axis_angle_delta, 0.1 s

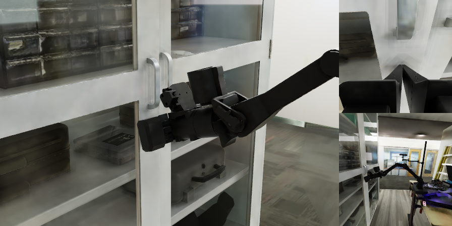R 683 43 98, 95 -3 -31, -3 -100 -1, 0. Camera 66 650 398, 66 -70 -29, -73 -69 0

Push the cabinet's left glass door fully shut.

position: 0.5 0.0 -0.1; rotation: -0.19 -0.71 0.67 0.1
